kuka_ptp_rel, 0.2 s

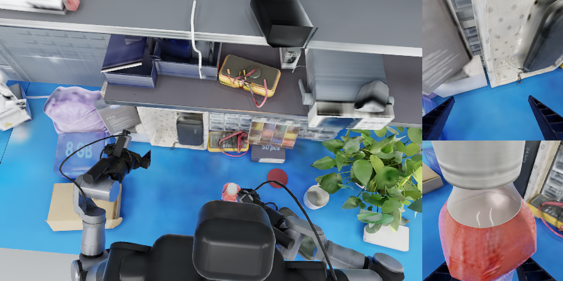R joints -14 -66 51 -142 -4 29 -51, 293 -30 153, 54 73 -43, 80 -60 0, 61. L joints -3 30 23 -127 46 74 102, 437 324 192, 79 -19 -59, -27 -96 -4, 103. Camera -11 15 1320, 40 3 -91, 8 -100 1

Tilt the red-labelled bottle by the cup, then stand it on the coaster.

R: PTP_REL {A1 3.03, A2 -0.91, A3 -2.38, A4 -0.54, A5 1.45, A6 -0.64, A7 1.32}
R: GRIP(20.8)
